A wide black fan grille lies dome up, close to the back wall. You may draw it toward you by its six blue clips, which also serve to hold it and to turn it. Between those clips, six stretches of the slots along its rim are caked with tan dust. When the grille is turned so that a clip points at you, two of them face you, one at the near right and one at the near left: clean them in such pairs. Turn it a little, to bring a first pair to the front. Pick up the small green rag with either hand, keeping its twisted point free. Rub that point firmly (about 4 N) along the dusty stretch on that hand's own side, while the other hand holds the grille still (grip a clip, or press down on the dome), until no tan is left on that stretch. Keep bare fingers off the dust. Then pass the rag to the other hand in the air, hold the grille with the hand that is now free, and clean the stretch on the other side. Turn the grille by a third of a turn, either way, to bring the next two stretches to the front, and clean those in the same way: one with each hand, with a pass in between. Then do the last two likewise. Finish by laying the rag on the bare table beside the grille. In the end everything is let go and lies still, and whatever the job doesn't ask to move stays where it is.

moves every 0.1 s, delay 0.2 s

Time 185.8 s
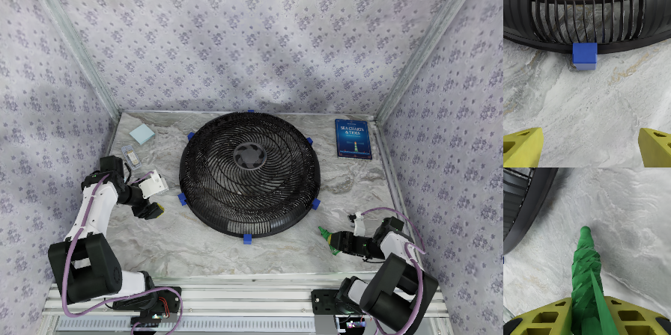C559 R570735320439570537576565503019 L427718345543587523549499413063

R494496502503500506490
R494495500502500506490
R493495499501500507490
R493495499501500507490
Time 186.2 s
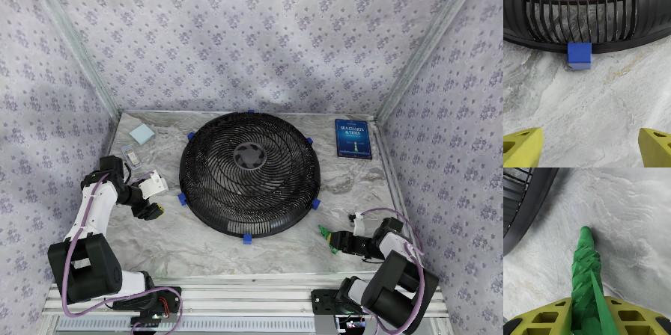C559 R571735321439569539576564505019 L427717344544587522548498412063

R493495499501500506490
R494496498500500505490
R496497498500500504490
R497498498
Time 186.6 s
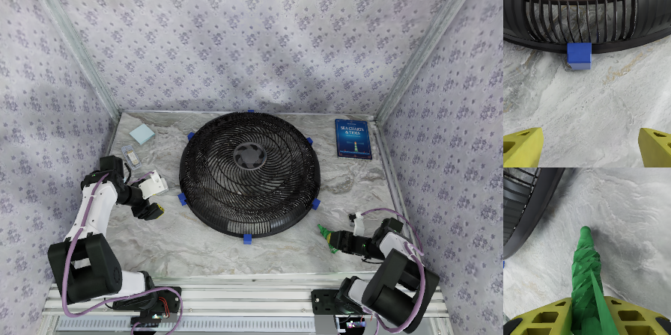C559 R570734321437566540574567506019 L427717344544587522548498412063

R498499498
R498499498
R499500498
hold
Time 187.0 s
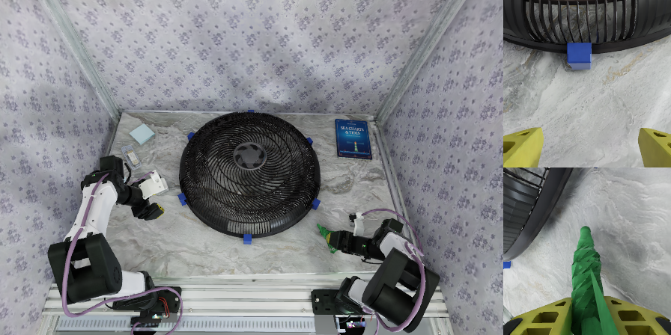C559 R569734321435564540572569506019 L427718344544587522548498412063

hold
hold
R500500500500500499523
R501500500500500499523
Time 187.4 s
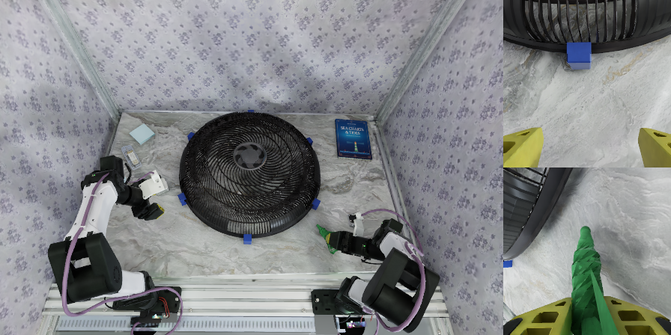C559 R569734321435564540572569506019 L427718344544587522548498412063

R501500500500500499519
hold
hold
hold
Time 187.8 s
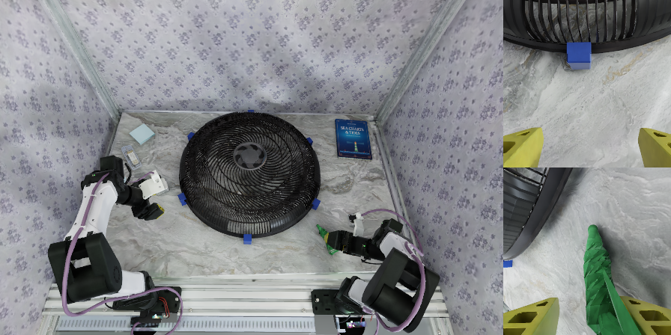C559 R569734321435564540572569506040 L427718344544587522548498412063

R503498499
R505496498
R511488495
R517481493
R519463493501498498500
